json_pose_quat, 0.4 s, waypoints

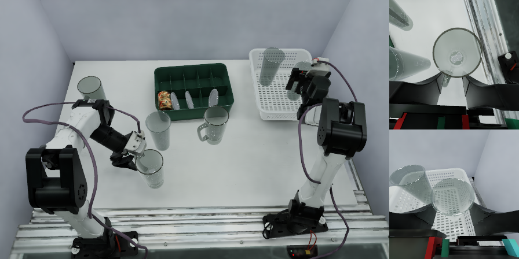R 521 -464 126, 96 -25 -10, -25 -97 0, 83. L 229 181 119, -29 -68 -67, -92 40 -1, 49. Camera -181 50 928, 53 -7 -84, -12 -99 1
{"right": {"position": [0.521, -0.464, 0.126], "rotation": [0.085, 0.736, -0.094, 0.665], "gripper": 0.083}, "left": {"position": [0.229, 0.181, 0.119], "rotation": [0.334, 0.501, -0.766, 0.226], "gripper": 0.049}}

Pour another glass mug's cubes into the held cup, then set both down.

{"right": {"position": [0.520, -0.464, 0.125], "rotation": [0.084, 0.737, -0.094, 0.664], "gripper": 0.076}, "left": {"position": [0.228, 0.182, 0.119], "rotation": [0.336, 0.501, -0.765, 0.225], "gripper": 0.000}}
